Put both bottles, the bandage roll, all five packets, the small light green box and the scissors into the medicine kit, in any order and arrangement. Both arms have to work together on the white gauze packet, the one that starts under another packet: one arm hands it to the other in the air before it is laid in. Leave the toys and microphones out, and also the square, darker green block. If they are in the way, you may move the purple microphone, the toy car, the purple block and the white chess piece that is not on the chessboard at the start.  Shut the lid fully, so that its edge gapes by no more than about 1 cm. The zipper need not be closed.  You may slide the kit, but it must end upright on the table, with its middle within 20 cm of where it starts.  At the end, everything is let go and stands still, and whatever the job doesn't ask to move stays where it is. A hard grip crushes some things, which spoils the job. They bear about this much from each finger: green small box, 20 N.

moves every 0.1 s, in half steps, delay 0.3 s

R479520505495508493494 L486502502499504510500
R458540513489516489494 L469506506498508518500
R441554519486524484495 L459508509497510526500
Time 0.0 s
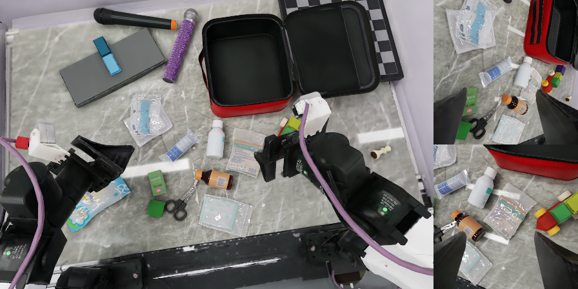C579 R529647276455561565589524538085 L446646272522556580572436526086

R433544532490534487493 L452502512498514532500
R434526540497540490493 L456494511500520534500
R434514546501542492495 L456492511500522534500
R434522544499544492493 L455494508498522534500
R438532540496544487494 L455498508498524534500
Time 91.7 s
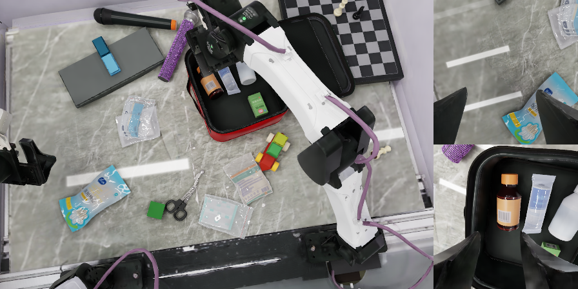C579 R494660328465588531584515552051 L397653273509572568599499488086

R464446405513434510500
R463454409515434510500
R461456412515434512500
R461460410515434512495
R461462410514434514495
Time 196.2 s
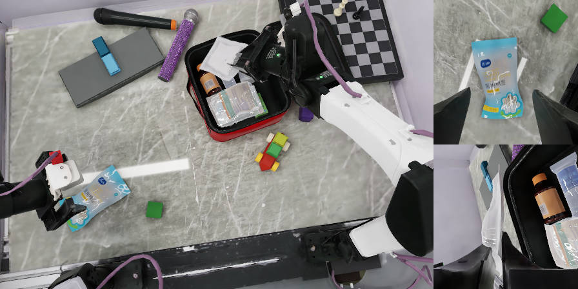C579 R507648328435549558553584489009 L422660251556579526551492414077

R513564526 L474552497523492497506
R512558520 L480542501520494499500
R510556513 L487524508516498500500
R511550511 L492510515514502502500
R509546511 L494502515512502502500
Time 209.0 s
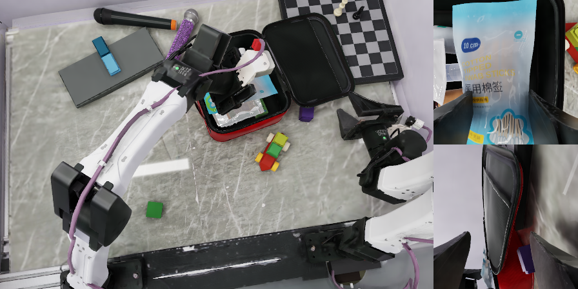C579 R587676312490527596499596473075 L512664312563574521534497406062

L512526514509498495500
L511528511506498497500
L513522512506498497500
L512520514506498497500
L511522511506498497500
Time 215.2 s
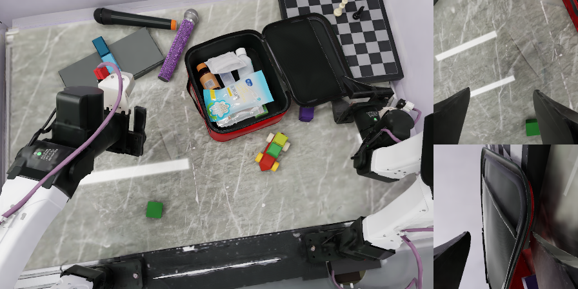C579 R584678324490527596500596473075 L448654286514583554597499477078

L491490495
L495498495
L498504498
L500506500
L502504502
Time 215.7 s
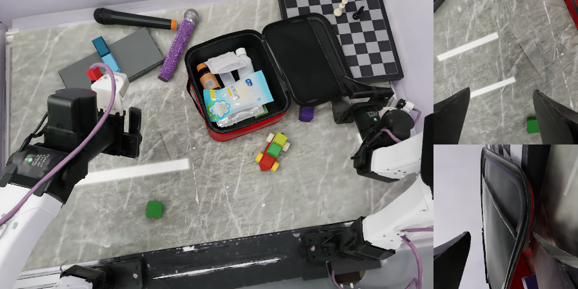C579 R584678324490527596500596473075 L447651285512582556598500478078

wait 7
R502456502501496492500
R505412505502492486500
R507390507505488478500
R509386509509484475500
R504408502505482474500
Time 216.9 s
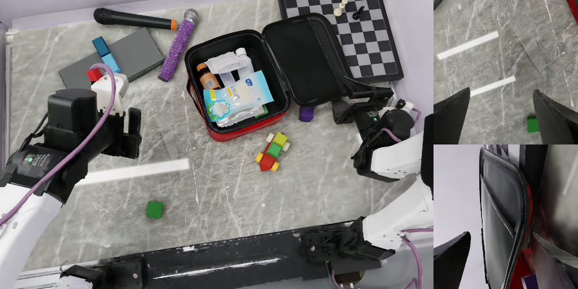C579 R584678324490529595500596471075 L446652284512583555598500479078

R497428496499480474500
R489408491502478468500
R481380490509476463500
R470372486511474459500
R460380483512474457500
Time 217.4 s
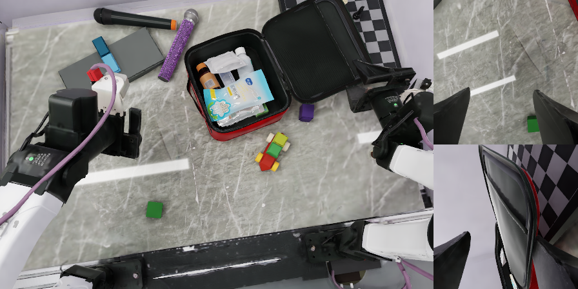C579 R585659326487527595514596475075 L446652284512583555598500479078

R445398477510474457500
R431412471507472459500
R423418468507474461500
R418422465507476461500
R418432465509478463500
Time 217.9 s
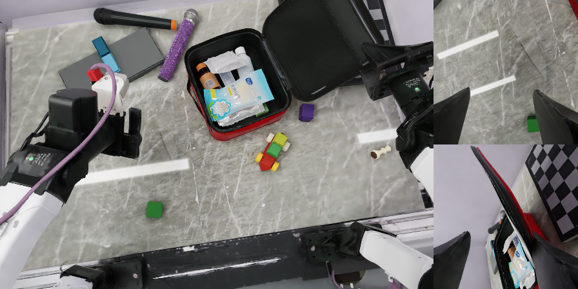C579 R580637325480524595538591485075 L446652284512583555598500479078

R420440465509482465500
R441456472508488473500
R441464472508490473500
R437466472508490473500
R441468472507490477500
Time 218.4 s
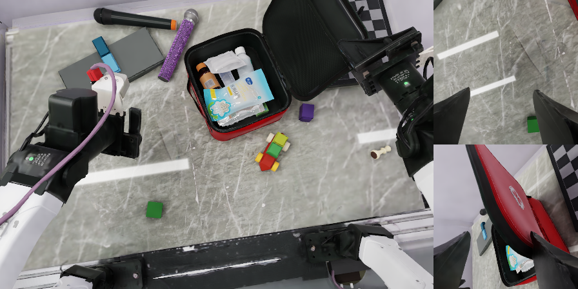C579 R563624320471525592558581496075 L446652285512583555598500479078

R433470469509488477500
R435474470509492477500
R443476473509494479500
R435480470509492479500
R437484472509494477500
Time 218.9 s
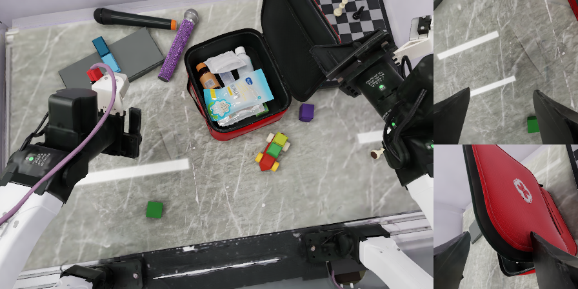C579 R550620315466527590568573504075 L446652285512583555598500479078

R445486475511496479500
R439490474510496481500
R441498476510498481500
R448500481508500483500
R444512481506498483500
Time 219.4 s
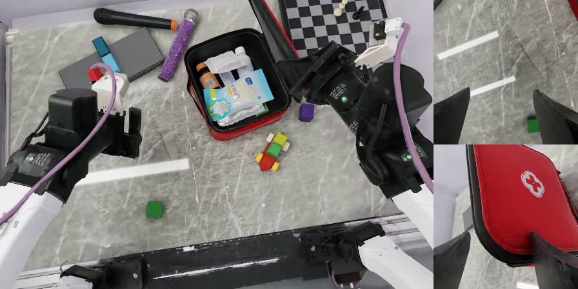C579 R534620309461530587576564512075 L446652285512583555598500479078

R445520485506500483500
R451520488506502483500
R447528487508500483500
R449532489510502483500
R458526495510502487500
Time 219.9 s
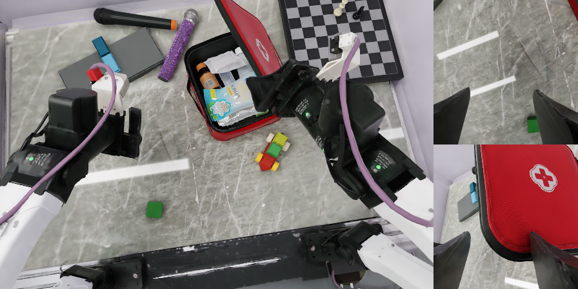C579 R521624303459533585581556517075 L446652285512583555598500479078

R459540493508502487500
R463554493508502485500
R469554494508502485500
R469570492506500483500
R471576492504500482500
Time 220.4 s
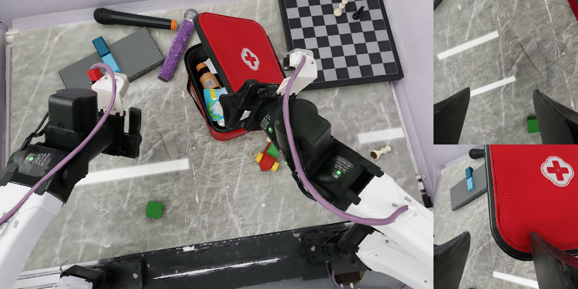C579 R509630299459535584585548521075 L446652285512583555598500479078

R480562497506502487500
R484564496506500487500
R490560497506500487500
R490564499506500487500
R488572496506500485500
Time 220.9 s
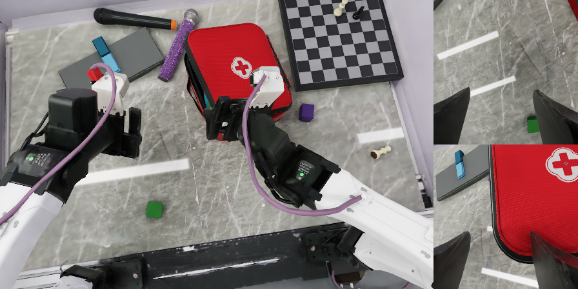C579 R501643297460539583588540524075 L446652285512583555598500479078

R494570497506500487500
R500562498505500489500
R506538501507502493500
R508516503506502497500
R521482493504502497500
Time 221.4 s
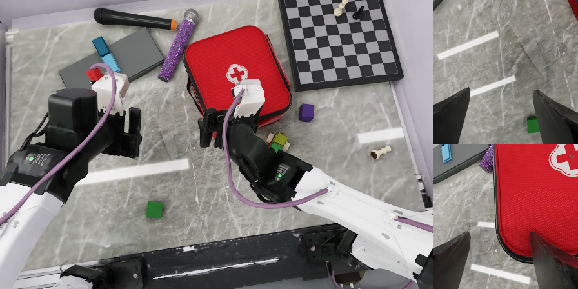C579 R498656295461543582591533526075 L446652285512583555598500479078

R533452482
R553428462
R570404444
R586406430504504497510
R599428420501504494510
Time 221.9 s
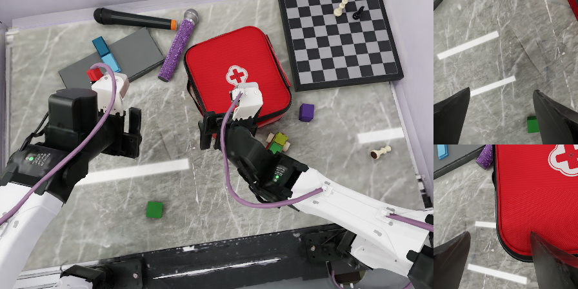C579 R498656295461542582591532527075 L446652285512583555598500479078

R580474442496506487508
R559516465492506485500
R536544486490506483500
R523548493492504485500
R519536494493504489500
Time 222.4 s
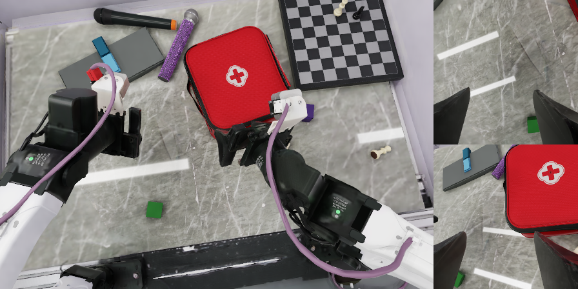C579 R509633283458534584589536530085 L446652285512583555598500479078

R517530496495504491500
R514524498497504494500
R510514499
R506506501
hold
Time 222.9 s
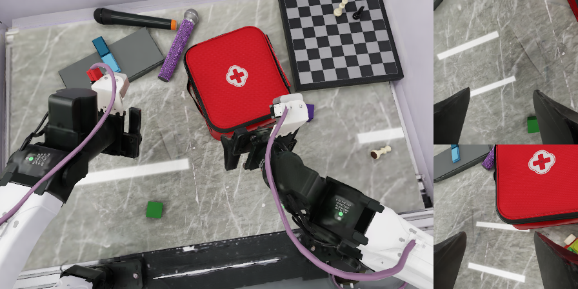C579 R512638282461540583591531528085 L446652285512583555598500479078

R500494502
R498494500
R498494500
R498494500
R500494502
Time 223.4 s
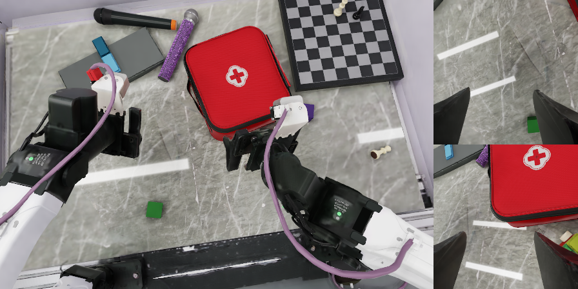C579 R513640282463542583592530526085 L446652285512583555598500479078

R500494502
R498494500
R496494499
R498494500
R500494502
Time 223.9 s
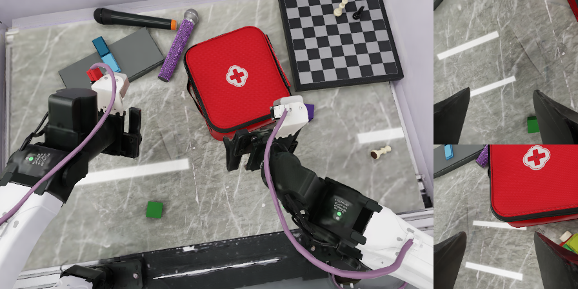C579 R513640282463542583592530526085 L446652285512583555598500479078

R498494500
R498496500
R498496500
hold
hold
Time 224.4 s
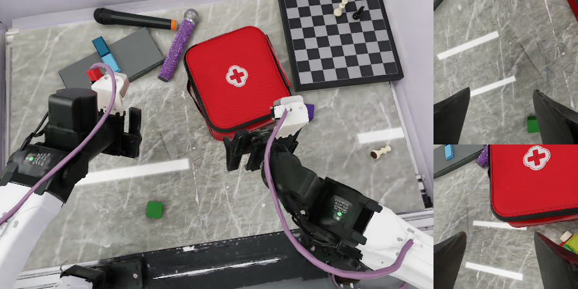C579 R513640282463541583592530526085 L446652285512583555598500479078

done
